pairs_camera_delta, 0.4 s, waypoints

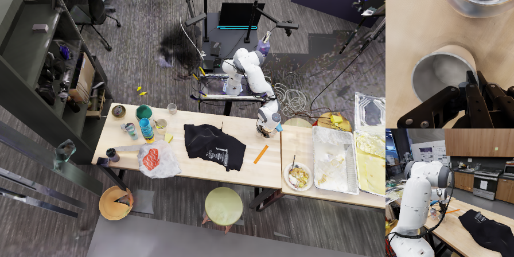R 581 46 2060, -2 37 93, 29 89 -34, 7. Camera 1897, 0 -47 -88

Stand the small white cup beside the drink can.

position x=-1 y=+0 z=+0 rotation rx=+0.4 ry=-0.4 rz=+0.2 grip=+1
